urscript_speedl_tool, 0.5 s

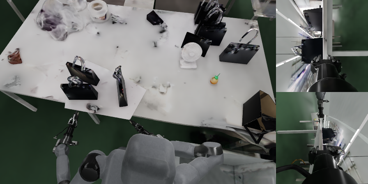R -49 1269 371, -76 1 65, 0 -100 1, 38. L -471 1271 439, 21 0 98, 0 100 0, 35. Camera 1269, 0 90 44, 100 0 0

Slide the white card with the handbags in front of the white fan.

speedl(in_tool([-0.002, 0.003, 0.085, 0.00, 0.00, 0.00]), a=5) # right
rq_move(144) # right
speedl(in_tool([-0.001, -0.004, 0.054, 0.00, 0.00, 0.00]), a=5) # left
rq_move(152) # left
